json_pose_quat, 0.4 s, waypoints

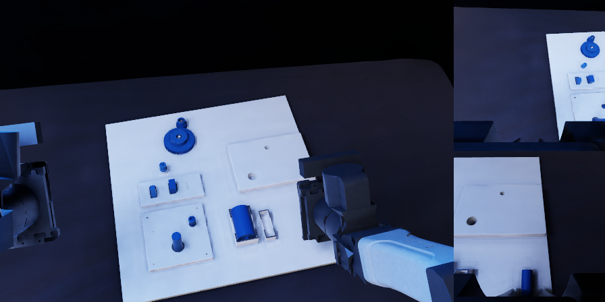R 386 -216 19, 74 4 -67, 5 -100 0, 33. L 346 210 190, 63 1 -78, 2 -100 0, 23. Camera -3 3 823, 57 -9 -82, -15 -99 0
{"right": {"position": [0.386, -0.216, 0.019], "rotation": [0.009, -0.914, -0.023, -0.405], "gripper": 0.033}, "left": {"position": [0.346, 0.210, 0.190], "rotation": [0.003, -0.943, -0.008, -0.333], "gripper": 0.023}}

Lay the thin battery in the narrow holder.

{"right": {"position": [0.393, -0.216, 0.023], "rotation": [0.008, -0.913, -0.020, -0.406], "gripper": 0.032}, "left": {"rotation": [0.006, -0.941, -0.006, -0.339]}}
